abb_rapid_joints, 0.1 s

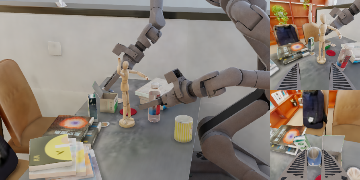R joints 56 -23 -132 -117 145 23 -46, 585 47 150, 63 22 -75, 13 -98 -17, 48. L joints 103 34 -49 -131 -32 26 -54, 373 315 185, 66 -56 -50, -64 -77 1, 99. Camera 363 1788 845, 5 -92 -38, -100 -5 0
T_ROB_R: MoveAbsJ [56.3,-22.7,-131.7,-117.1,145.1,23.1,-46.4], vmax, fine, tool0;
T_ROB_R: g_MoveTo 48.1;
T_ROB_L: MoveAbsJ [103.2,33.6,-49.1,-131.1,-32.3,26.4,-53.6], vmax, fine, tool0;
T_ROB_L: g_MoveTo 99.3;

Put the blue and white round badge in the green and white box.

T_ROB_R: MoveAbsJ [56.1,-20.3,-134.0,-119.3,142.6,29.9,-52.6], vmax, fine, tool0;
T_ROB_R: g_MoveTo 42.1;
T_ROB_L: g_MoveTo 99.9;
